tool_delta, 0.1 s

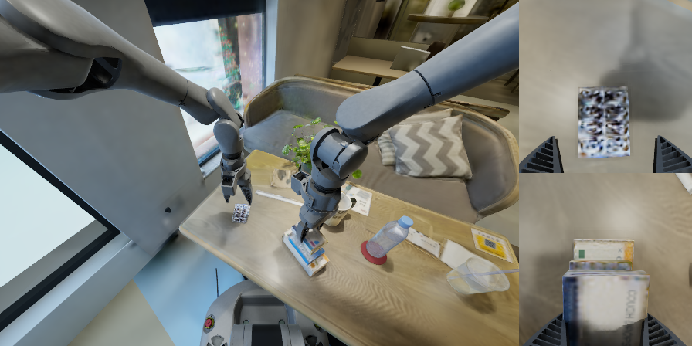R 161 542 272, 5 100 1, 85 -5 52, 65. L -83 587 432, 0 100 0, -99 0 13, 83. Base. Camera 685, 0 70 71, 100 0 0

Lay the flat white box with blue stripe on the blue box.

R501498501500500500497 L500499501500500500502 B500500500
